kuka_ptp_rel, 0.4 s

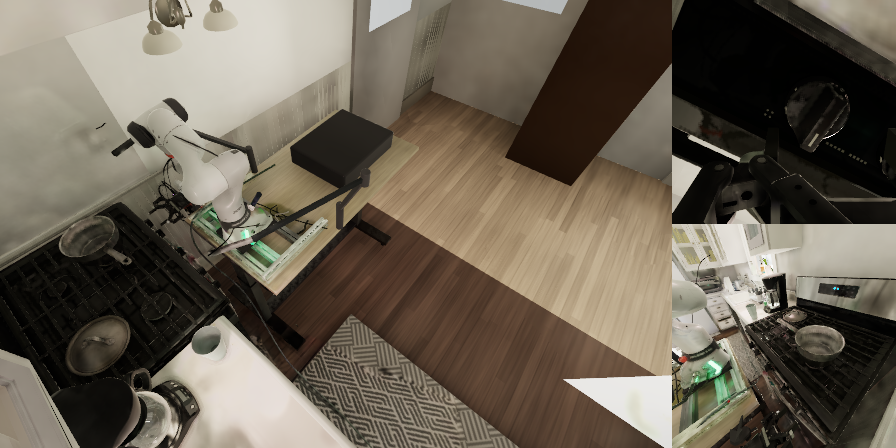R joints -88 63 -13 -114 86 80 154, 173 -419 -64, 100 1 -4, -3 88 -48, 71. Camera 381 838 1116, -48 -38 -79, -63 78 0

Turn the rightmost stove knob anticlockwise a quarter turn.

PTP_REL {A1 1.80, A2 -0.32, A3 1.63, A4 -0.61, A5 2.34, A6 1.60, A7 0.05}
GRIP(70.5)
